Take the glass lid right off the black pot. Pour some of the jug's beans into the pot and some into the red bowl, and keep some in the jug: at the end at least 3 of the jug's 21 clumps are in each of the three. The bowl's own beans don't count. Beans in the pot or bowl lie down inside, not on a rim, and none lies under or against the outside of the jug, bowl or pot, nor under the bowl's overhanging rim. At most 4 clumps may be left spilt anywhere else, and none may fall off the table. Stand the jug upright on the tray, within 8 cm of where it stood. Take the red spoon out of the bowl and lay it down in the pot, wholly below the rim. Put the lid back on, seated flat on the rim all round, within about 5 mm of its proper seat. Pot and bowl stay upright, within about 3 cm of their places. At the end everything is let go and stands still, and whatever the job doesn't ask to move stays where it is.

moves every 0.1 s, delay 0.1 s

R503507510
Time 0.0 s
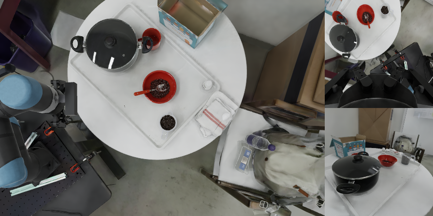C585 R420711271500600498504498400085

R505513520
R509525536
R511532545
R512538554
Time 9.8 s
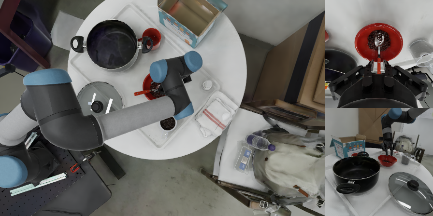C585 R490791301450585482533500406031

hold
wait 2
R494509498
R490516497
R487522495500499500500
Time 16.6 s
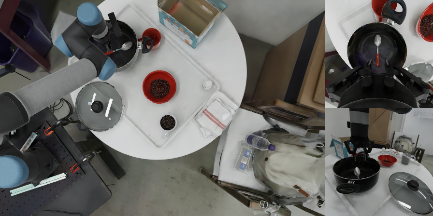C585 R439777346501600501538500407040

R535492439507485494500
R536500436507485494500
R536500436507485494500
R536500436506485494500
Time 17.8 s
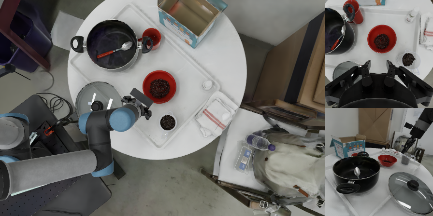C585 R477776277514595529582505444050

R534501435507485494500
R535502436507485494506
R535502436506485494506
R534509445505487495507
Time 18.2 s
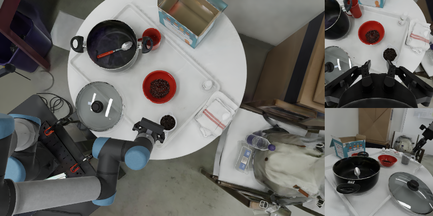C585 R489777254514591540592503461053

R531516454505488495500
R521522479504493497500
R511522496502496498500
R503514506
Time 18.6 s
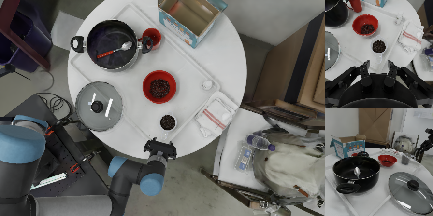C585 R499783240513588546596500473058

R502505503
hold
hold
R502510506500500500491
R503520513500500500491
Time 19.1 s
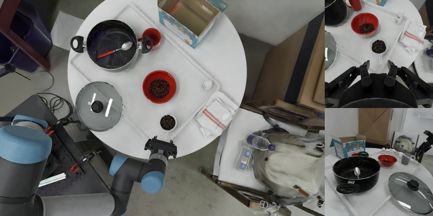C585 R500785241513588546596500474057

R503525515500500500487
R503522514500500500495
R503517510500500500495
R502514509
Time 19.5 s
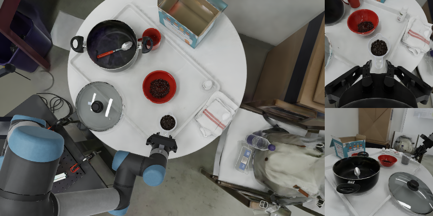C585 R501793246513588546596500474044

R501507504
R501503502
hold
hold
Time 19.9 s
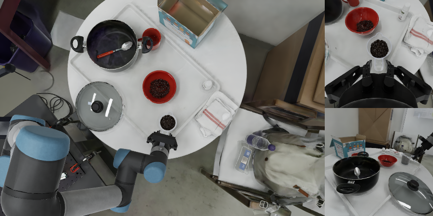C585 R501796247513588546596500474043

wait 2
R500500500500500500460
R500500500500500500460
R500500500500500500460
R500500500500500500473
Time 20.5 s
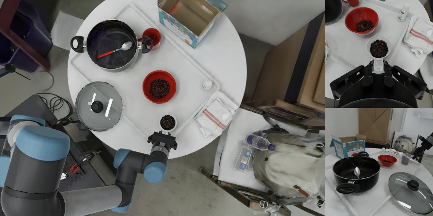C585 R501796247513588546596500474025

R500500500500500500477
R500500500500500500477
R500489500500500500477
R500478500
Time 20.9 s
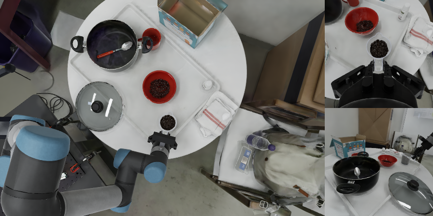C585 R501795247513588546596500474023

R500461500
R501451500
R501454500
R501463500
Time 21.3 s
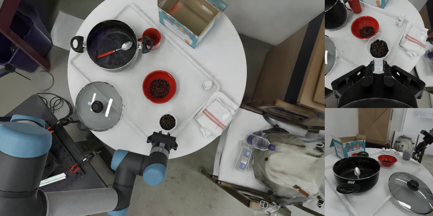C585 R501781247513588546596500474023

R501481500
R501490499
R501498499
R501498500
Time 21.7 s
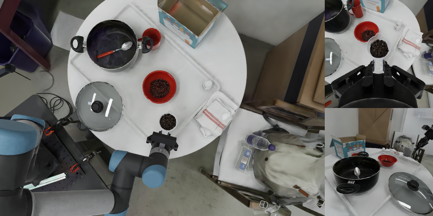C585 R501776247513588546596500474023

R501498500
R501498500
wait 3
R494495510497498500490
R487492521493495500490
R476485540488490499490
R469482551485487499490
R463479561483484499490
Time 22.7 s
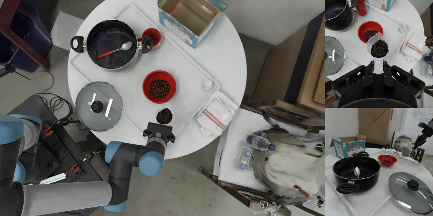C585 R496772256510592538598497482023

R462479562482484500490
R462478562481484499490
R462477562481484499490
R462477562481484499490
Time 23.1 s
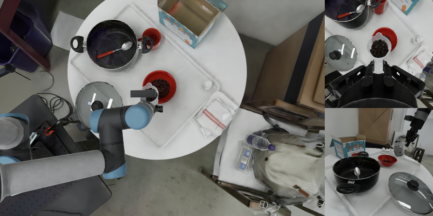C585 R482765279506598517600494503023

R463477562482484499490
R463478562482484499490
R463478562482484499490
R463483563481484498490
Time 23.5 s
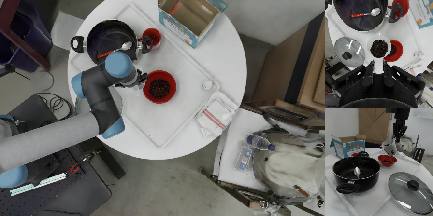C585 R468756301506600495597495525023

R463488564480485497490
R463498565478486493490
R463504565476487490490
R463512564475487487490
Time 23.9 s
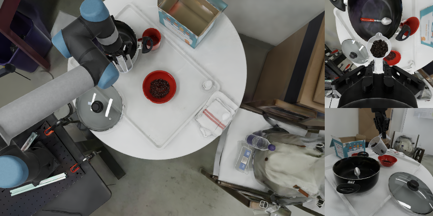C585 R455752325515595472590498543023

R464514564475488487490
R469520555478490488490
R474523546480491489490
R482532530483495490490
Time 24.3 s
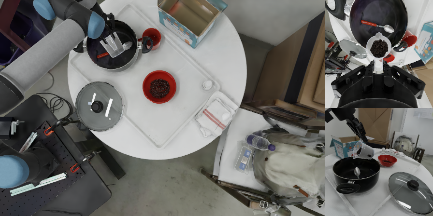C585 R443756346535579449583499556023

R487537520484498490490
R492537511487500491490
R493531508489500493490
R496519504494500496490
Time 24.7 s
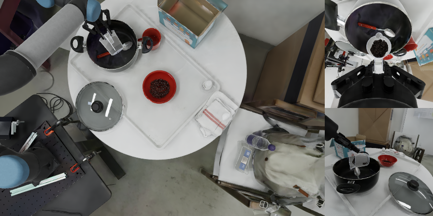C585 R439768354546563437581500559023

R497510501
R499503500
R499503500
R499503500
R499503499
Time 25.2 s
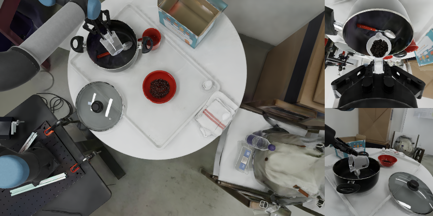C585 R438771355547560435581499559023

R499502499
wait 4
R493499510488500491490
R485497520476500483490
R495498509492500493490
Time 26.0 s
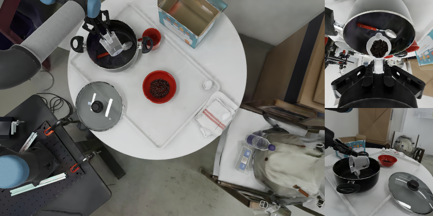C585 R436771356550551430581500558023

R509502488516500511490
R513502482521500515490
R507497495509499506490
R502496501
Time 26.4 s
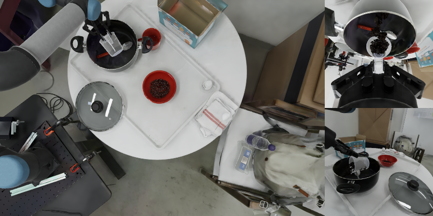C585 R437772354547560435581500559023

R501497500
R501497500
R501497501
R501498501
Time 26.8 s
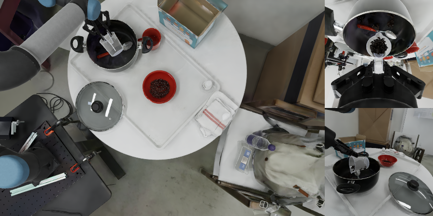C585 R438772354548559435581500559023

hold
hold
hold
hold
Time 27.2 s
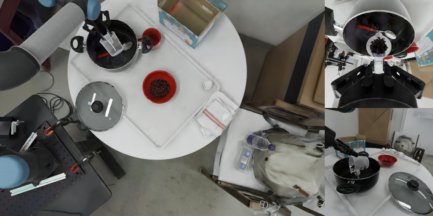C585 R438772354548559435581500559023

hold
R503489496505501503490
R505479492509501507490
R512460483517500512490
R516450478522499516490
R530459462517504512490
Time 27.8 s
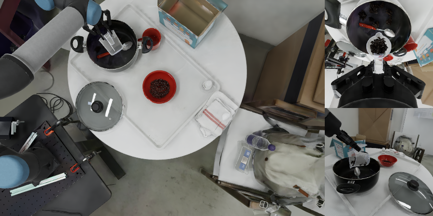C585 R440762351541573444581500559023

R540475452509509506490
R549493442501512501490
R550498441500512501490
R550502441499512501490
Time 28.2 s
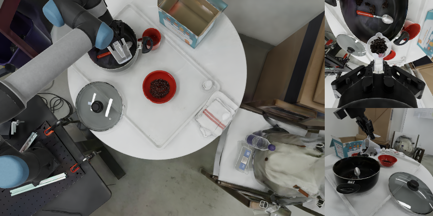C585 R455753334529582450587499550023

R550501441500512500490
R550501441500512500490
R550501441500512500490
R550502441499512500490
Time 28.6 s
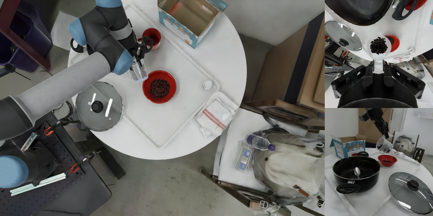C585 R474753313521582447593500536023

R550502441499512500490
R546507447499512500490
R542513454500512500490
R527522473493507499490
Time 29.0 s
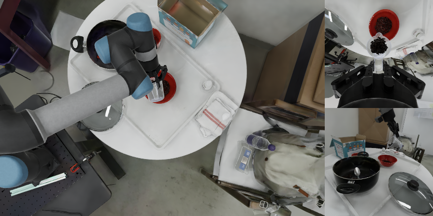C585 R492754292513582444598499521023

R517527487487503498490
R505535502481500498490
R502539508481500498490
R498538511483500498490
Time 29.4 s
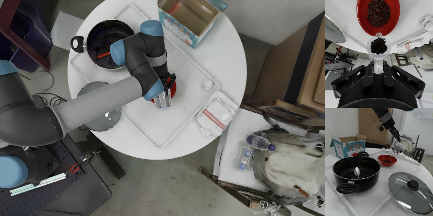C585 R498763288512571431599499516023

R498533511486500498490
R498520506492500499490
R499510504496500500490
R499503501
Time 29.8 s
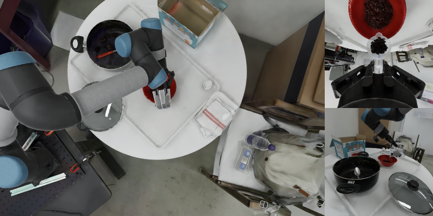C585 R498772291513560421599500516023

R499503501
R498504500
R498504500
R499503500
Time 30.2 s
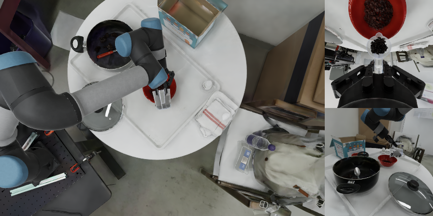C585 R498772291513560421599500516023

hold
hold
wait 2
R497499514484500497490
R497499517481500497490
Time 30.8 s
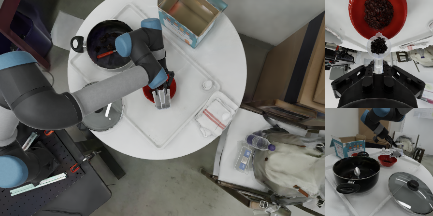C585 R497773291513558420599500516023

R497498525472500495490
R497498518478500496490
R500499503497500499490
R502501488515499502490
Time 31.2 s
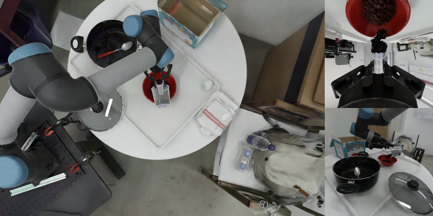C585 R496772298515532406599500516023

R504501472533500506490
R505499480525500503490
R503497486516500502490
R502497498
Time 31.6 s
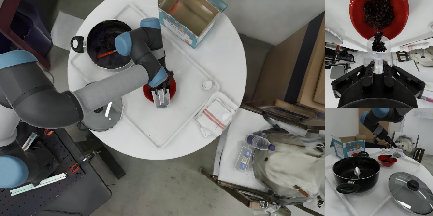C585 R497774291513559420599500517023

R501497499
R501497499
R501497499
R501497499
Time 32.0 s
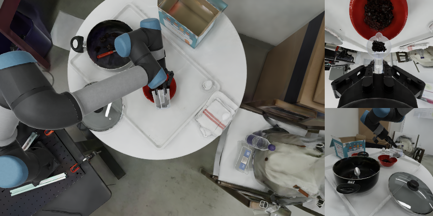C585 R497773291514560421599500517023

R501498499
hold
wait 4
R500496496505501501490
R500492492511502502490
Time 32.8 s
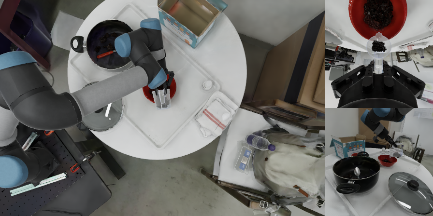C585 R497773291513560421599500516023

R501484484521503503490
R501480480527504503490
R502482471535506503490
R502487466538507502490
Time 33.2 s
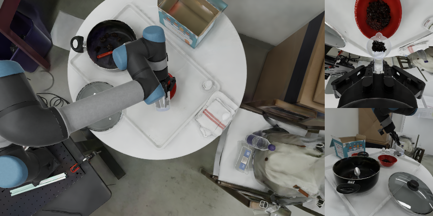C585 R498767284507583444599499511023

R503500458540510499490
R503509455539512497490
R504517451539514497490
R504517451539513497490
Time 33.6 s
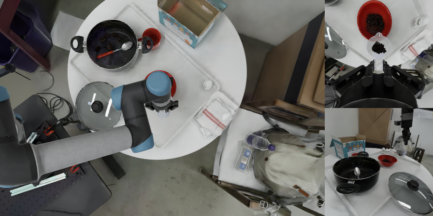C585 R499768268504600491600495495023

R505518452539513497490
R504519454540514496490
R504529463532511497490
R502540470524508498490
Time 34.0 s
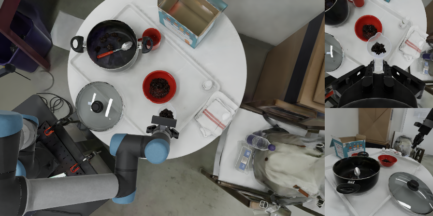C585 R501775251511592538597498476023

R501547485511503500490
R500547493505502500490
R500535501
R499525501
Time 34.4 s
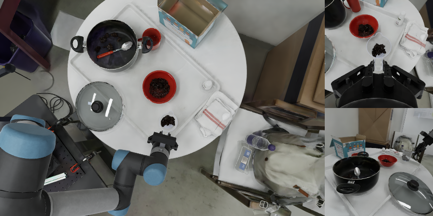C585 R501790247514587546596499473023

R498516501
R498515501
R498510501
R499506501
